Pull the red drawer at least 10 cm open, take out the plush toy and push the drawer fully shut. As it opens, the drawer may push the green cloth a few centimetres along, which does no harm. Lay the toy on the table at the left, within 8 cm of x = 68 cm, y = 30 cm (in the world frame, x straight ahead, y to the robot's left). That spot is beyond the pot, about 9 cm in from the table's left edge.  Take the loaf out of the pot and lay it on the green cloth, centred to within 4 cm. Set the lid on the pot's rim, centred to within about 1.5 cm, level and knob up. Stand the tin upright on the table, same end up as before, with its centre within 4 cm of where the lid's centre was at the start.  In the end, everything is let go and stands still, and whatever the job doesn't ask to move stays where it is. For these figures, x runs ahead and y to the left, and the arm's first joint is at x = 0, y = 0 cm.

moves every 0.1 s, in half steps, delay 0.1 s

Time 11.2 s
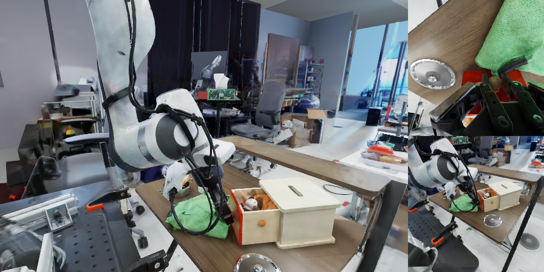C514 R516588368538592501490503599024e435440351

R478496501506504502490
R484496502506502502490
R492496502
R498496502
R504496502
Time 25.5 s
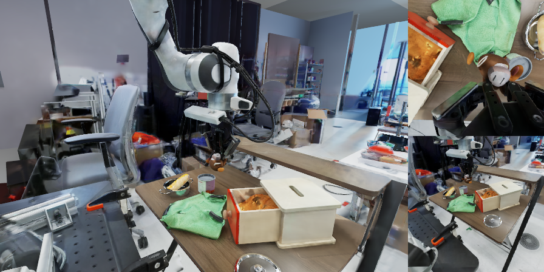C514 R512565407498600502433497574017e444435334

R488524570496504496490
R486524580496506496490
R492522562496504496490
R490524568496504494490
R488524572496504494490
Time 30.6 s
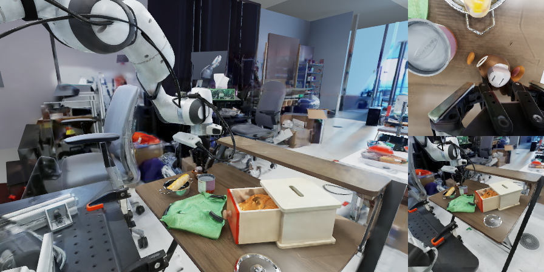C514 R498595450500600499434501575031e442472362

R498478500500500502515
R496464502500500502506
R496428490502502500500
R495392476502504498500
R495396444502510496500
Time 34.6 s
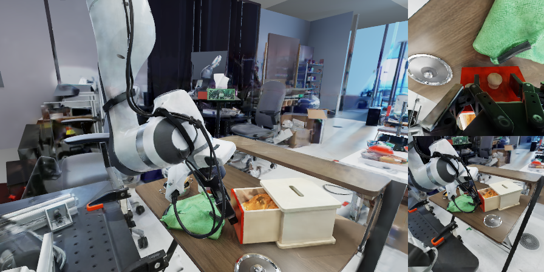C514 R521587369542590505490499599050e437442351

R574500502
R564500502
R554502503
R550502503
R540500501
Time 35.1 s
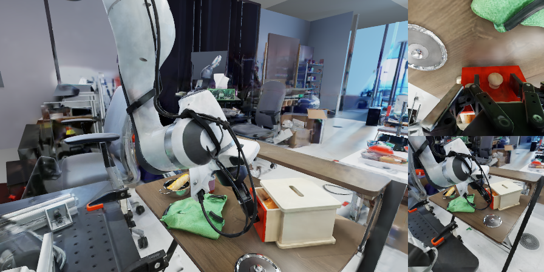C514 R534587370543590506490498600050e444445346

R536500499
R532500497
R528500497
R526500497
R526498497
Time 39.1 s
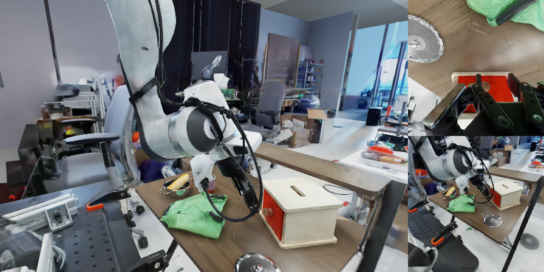C514 R531583374539592505485501599044e443440343

R421482554502480500500
R423484556500480498500
R427484554500480498500
R427484556500480498500
R427484558502478500500
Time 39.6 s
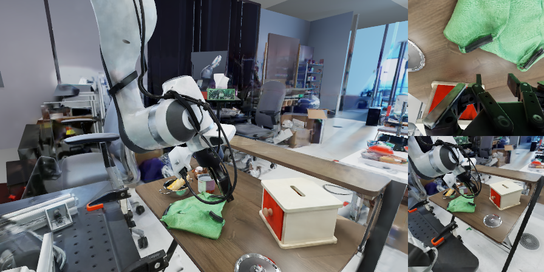C514 R516581385537593509472501596044e435436347

R429484556502478500500
R429484556502478500500
R429484558502480500500
R428486562502480500500
R426486564502478500500
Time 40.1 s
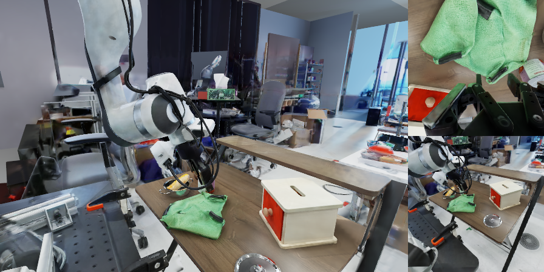C514 R501579396533593513459501591044e428432350

R426486564502478500500
R428486562502478500500
R428486560502480502500
R433486556500482502500
R443488547500484502500
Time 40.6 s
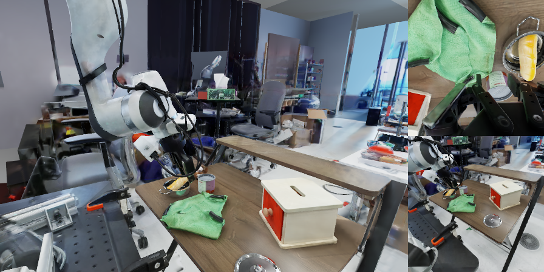C514 R487578407530594518448500585044e423430352

R459490535498488500500
R467492527498490500500
R473494523498492500500
R477494521498494500500
R480494519500494500500
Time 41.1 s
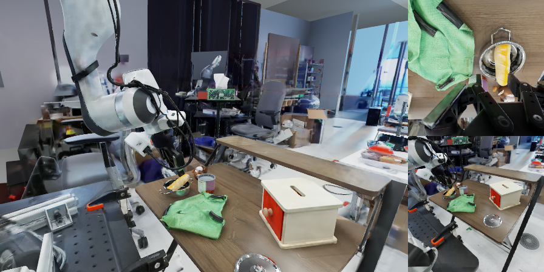C514 R477576415527594521440500580044e419429352

R484494514
R488496512
R488496512498496498500
R488496514
R488496514
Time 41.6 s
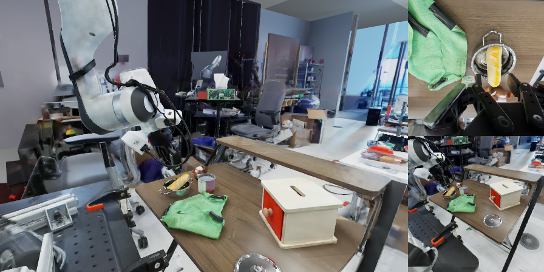C514 R474576417526594522437499578044e418429352

R494496510
R500498506
R504498502
R506498502
R506498502
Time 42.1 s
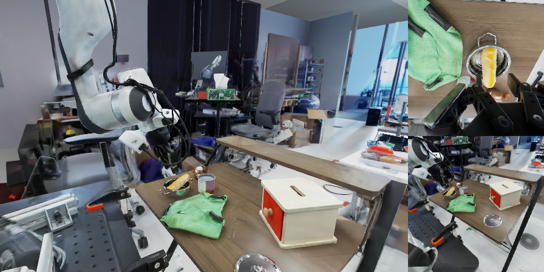C514 R472576418525594522436500576044e417428353

R506498500
R506498502
R504498502
R504500504
R502500504
hold
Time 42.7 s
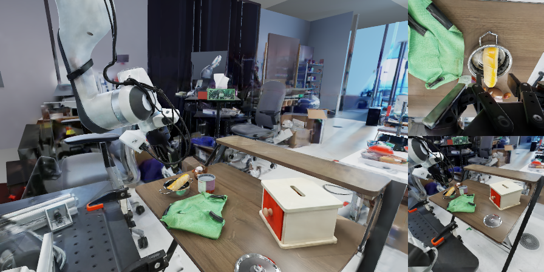C514 R472575418526594521436501576044e416428353

R502500504
R502500504
hold
hold
hold
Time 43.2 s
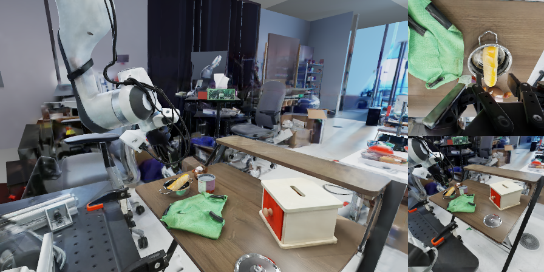C514 R473575418526594521437501577044e416428353

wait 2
R504512504500498502500
R506522508
R514546516502496502500
R521568523502494500500
R525584525502492500500
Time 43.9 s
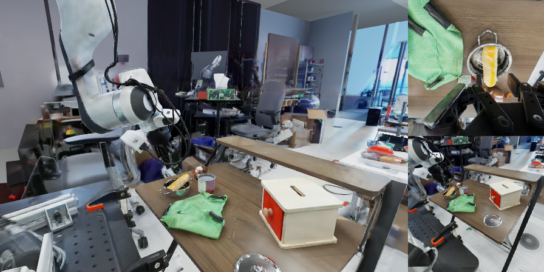C514 R473577419526594520437501577044e417430354

R525590527504492500500
R521582527506492500500
R519570524506492500500
R515554520506492500500
R512542518506494500500
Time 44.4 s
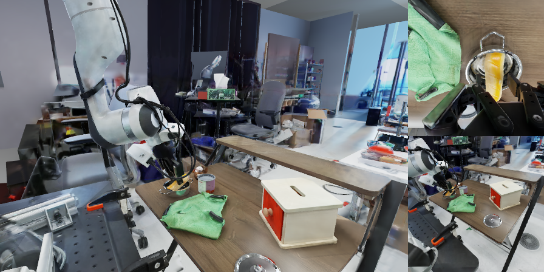C514 R476589421526595519436502577044e421439361

R508528514506494500500
R506520510506494500500
R504514508506494500500
R502512508506494502500
R502510508506494502500
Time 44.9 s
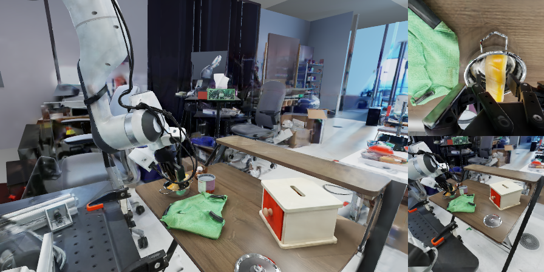C514 R477592422526595519436502577044e422442363

R502510506506494502500
R504510504506494500500
R504510502
R502506502502498500460
R498502504500500500460
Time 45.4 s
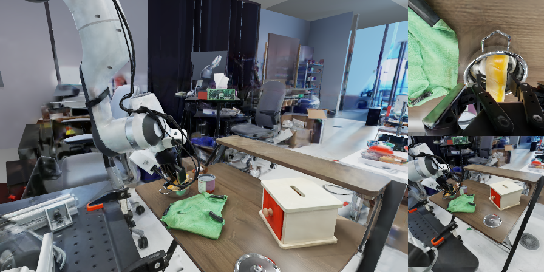C514 R477593423525594523434500575043e423444362

R498498504500500500460
R498496502500500500468
R498498498500500500472
R500498498500500500472
R500498498500500500472
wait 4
R498482494
R496466492
R496438490
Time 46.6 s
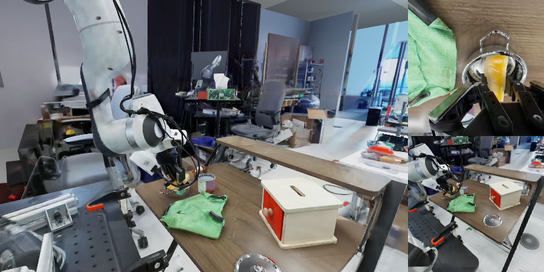C514 R477593423525594523434499575029e424444362

R494412486
R494414486
R494424486
R490450484494500502490
R488472482492500502490
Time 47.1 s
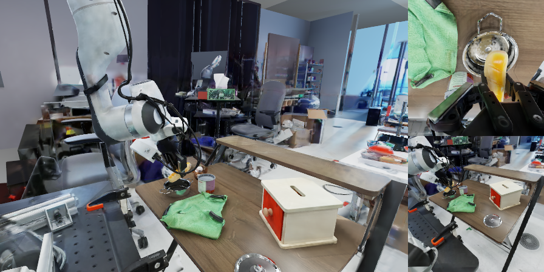C514 R478583425526593526434498575029e423437358

R486488482492500502490
R486494482494500502490
R488494484494500502490
R490494484
R492492488
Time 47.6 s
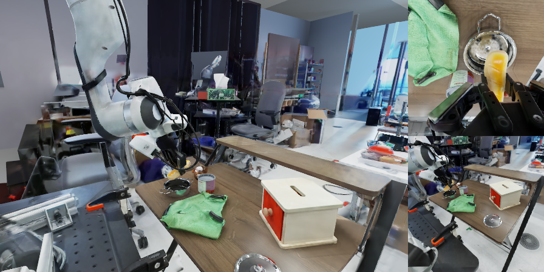C514 R478580424526594524434499575029e422435356

R494490492
R496492494
R500496496
hold
hold
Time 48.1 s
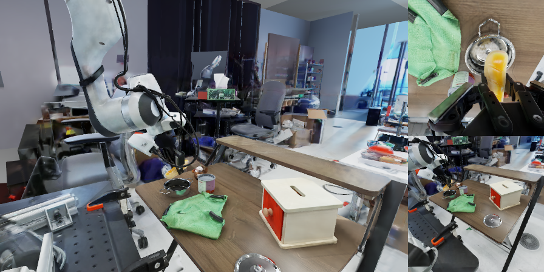C514 R477579423525594522433500575029e421433355

R502504502
R500504504
R500504504
R500504504
R502504504
R502504502
R502504502
R502504502
R502504504
R502504504
R502504504
R502504504
R502502504
R502502504
R502500504
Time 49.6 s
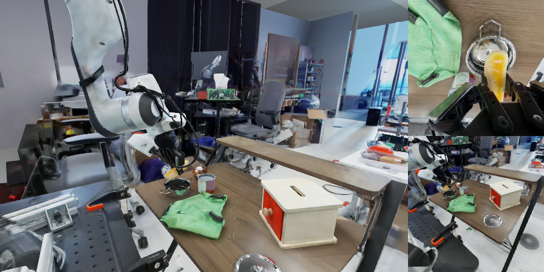C514 R477579422525594522433500575029e422433355

R502500504
hold
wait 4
R500484500
R500470498
R515470472496500506490
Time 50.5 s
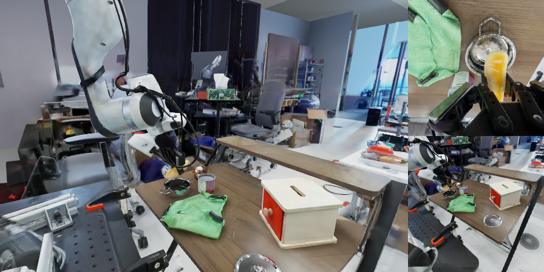C514 R477579423525594523434500575029e423433354

R531472443490500512490
R538476429486498512490
R548482417484496514490
R544492413482494514490
R538502413482494516490
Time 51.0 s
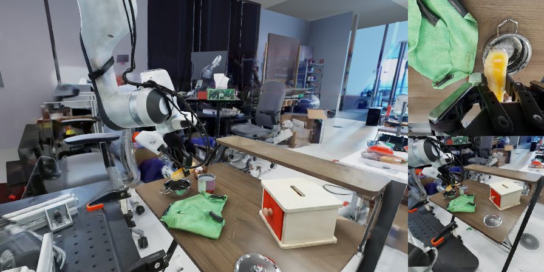C514 R484578414519597518436499576029e431431345

R524502435486494512490
R522506437486494514490
R522510433484494516490
R528516427483496520490
R524514441486496516490
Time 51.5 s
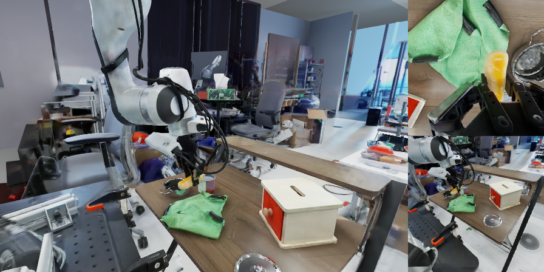C514 R491579402512599511435500576029e438430336

R525524445488496516490
R519532451488494516490
R515536456488494516490
R511530468492496514490
R504534482494496510490
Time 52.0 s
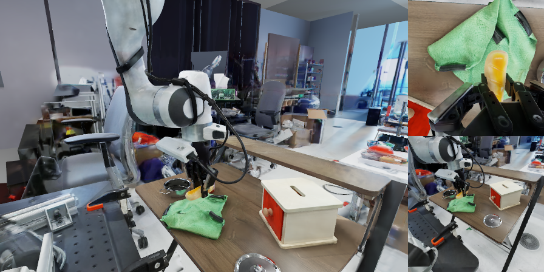C514 R498584389504600502435501576029e444433331

R494534494496496508490
R488534500498496508490
R490530500498494506490
R492526500498494504490
R494520502498494504490
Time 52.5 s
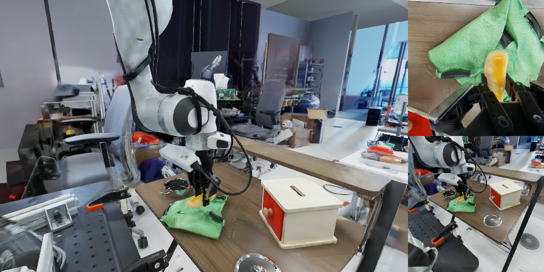C514 R499589388501600501435500576029e447437331

R496518500
R496520500
R496522500
R496518500
R498512500
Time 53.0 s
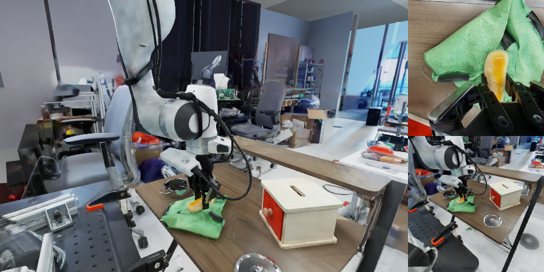C514 R498592388500600501435499576029e449439332

R498508500
R498504498
R498504498
R496504498
R496504500
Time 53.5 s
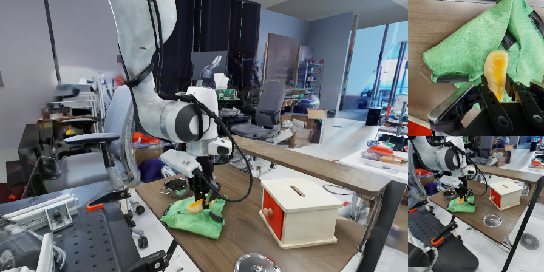C514 R498593388499600500435499576029e449440332

R496502502
hold
hold
hold
hold
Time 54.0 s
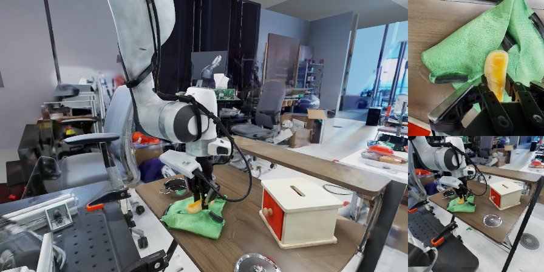C514 R498593388499600500433500574029e449440334

hold
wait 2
R500498500500502500520
R500496500500502500520
R500496498500500500520
R498494498500500500513
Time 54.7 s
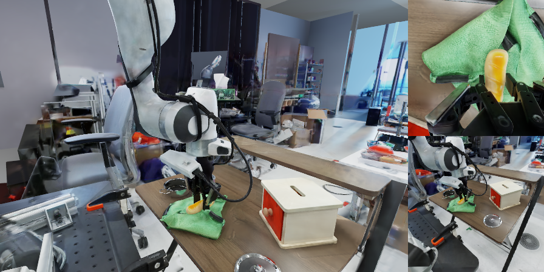C514 R498593388499600500434500575040e449440333

R496480496
R494466496
R503436474
R509410454
R520420427498502502500
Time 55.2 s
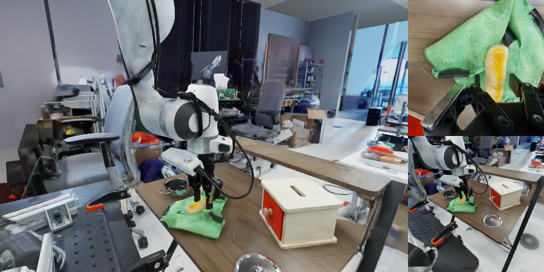C514 R500590388501600501434500575049e448438332

R528440407
R531464401
R514482426
R510488430
R510488428
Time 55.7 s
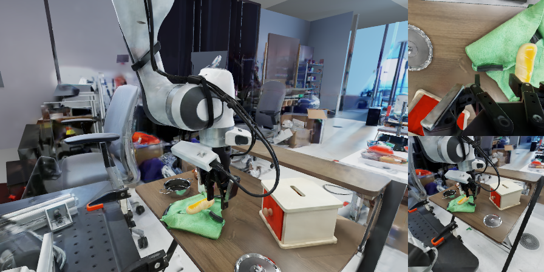C514 R510583375502600501435500576049e447433324

R518488420498500506500
R510488434
R514486430
R518486428
R524486421498500504500
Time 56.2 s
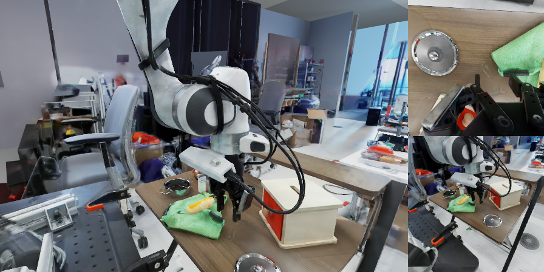C514 R516583363502600501435500576049e449433318

R516486436
R520486433498502504488
R522486435498500504488
R526486435498500504491
R520488441
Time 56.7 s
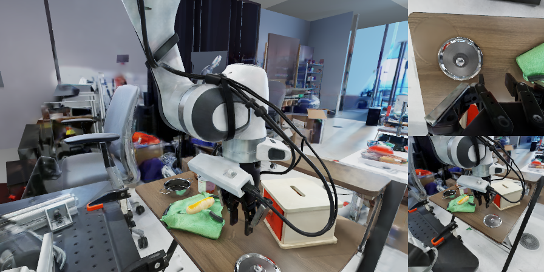C514 R521583351502600501436500577037e451433313

R517490450
R513492460498500506500
R509494466498500506500
R507494472498500506500
R505496476
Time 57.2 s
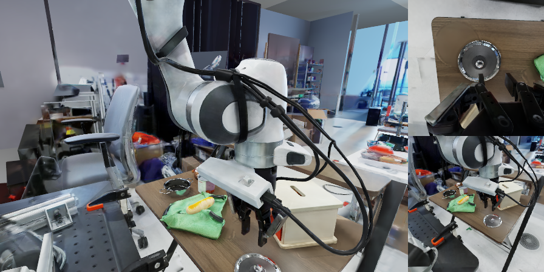C514 R527581342502600501436500577036e451433309

R503498478
R503500478
R503500478
R503502478
R502502484
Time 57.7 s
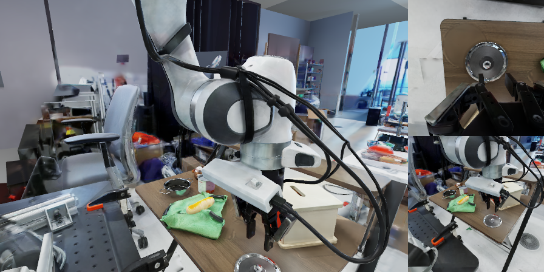C514 R529581338502600501436501577036e452433307

R498502490
R496504494
R496504496
R496502496
R496502496
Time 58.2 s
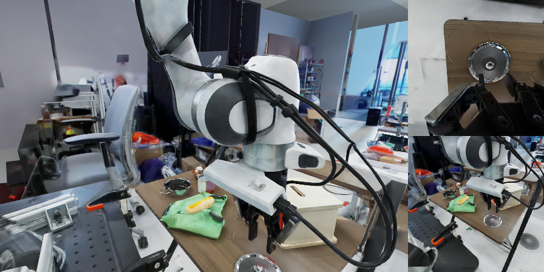C514 R529581337502600501436501577036e452433307

R496502498
hold
hold
hold
hold
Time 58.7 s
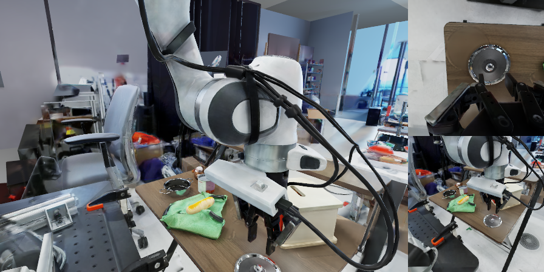C514 R529581337500600500436499577036e452434306

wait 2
R502510500
R504520500
R504542502
R508562502
R508570502
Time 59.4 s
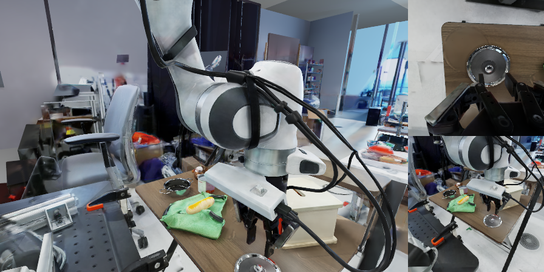C514 R528584337498600501436498577036e454436306

R510570500
R510560500498500494500
R510548500498498492500
R512534500496498492500
R512524498496498492500
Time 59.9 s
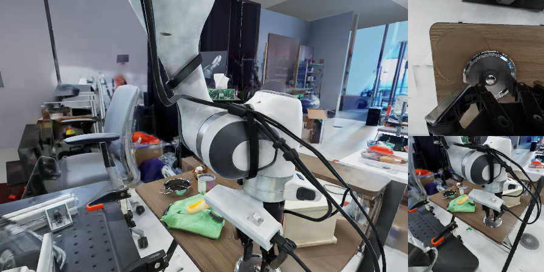C514 R527595337496600502437496578036e458443307

R512514498496498492500
R510508498496498492500
R510504498496498492500
R510504496496498492500
R510502496496498492500
R510502496496498492500
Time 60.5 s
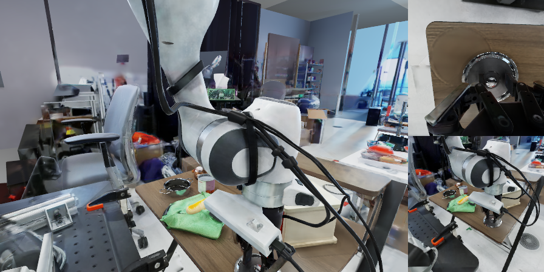C514 R527597337496600502437496578036e459444307

R508502498498500494500
hold
R500502500500502498464
R498500498500502498464
R496500498500502500467
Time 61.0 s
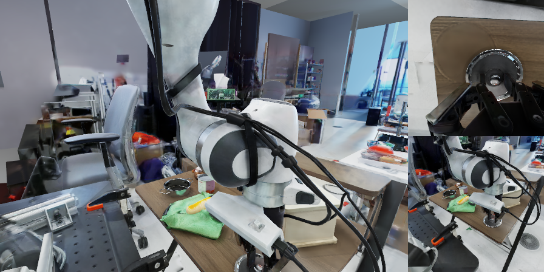C514 R529597337500600501436500577029e459445309

R490502500500502502476
R490502500500500502483
R490502500500500502483
R490502500500500502483
R490502500
R490502500
R490502500
R490502500
R488488498
R486474498
R484448498
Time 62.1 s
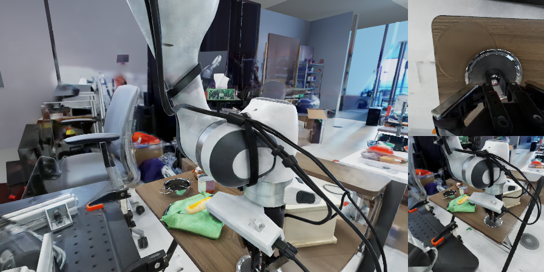C514 R529597337500600500436500577017e459444309

R484422498
R496414498
R502416498
R500436496
R498456496
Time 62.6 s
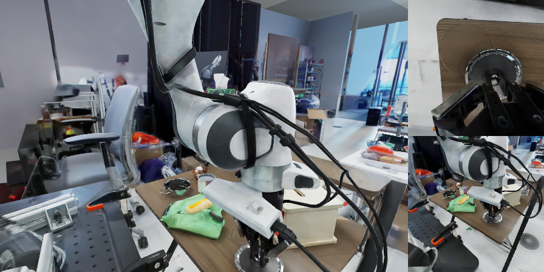C514 R529589337501600500435501576017e456439308

R494470496
R494476498
R496478498
R498476500
R500476500
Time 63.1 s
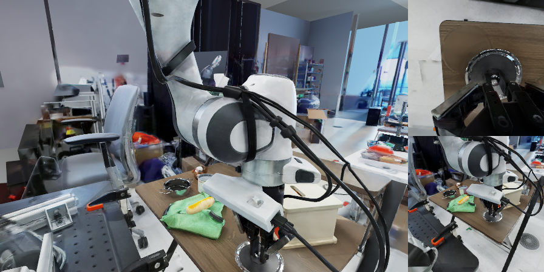C514 R528587337501600500436501577017e455437308

R500482500
R498490500
hold
R498504500
R500504500
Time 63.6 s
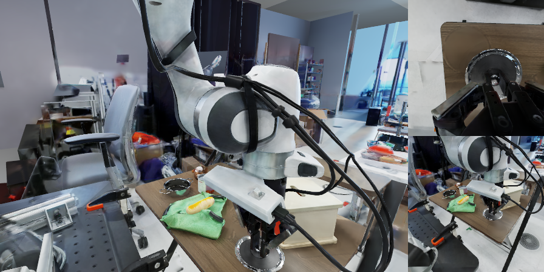C514 R528584337500600500437499578017e454436307

hold
hold
R502502500
R502502500
hold
R502502500
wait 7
R502488500
R502472502
R487464526
R469458551
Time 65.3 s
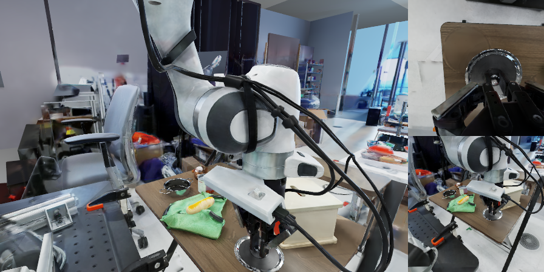C514 R528584337500600501436499577017e453435307

R456460565
R442468576
R436476580
R434482580496506500490
R448486561496506500490
